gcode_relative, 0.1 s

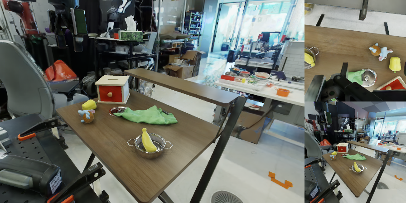R 433 159 297, -5 0 -100, -17 99 0, 88. Camera 269 -366 360, 64 65 -41, 72 -69 4

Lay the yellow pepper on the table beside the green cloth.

G91 G1 X5.4 Y9.2 Z-7.0 A0.0 B-0.1 C0.7 S89.0
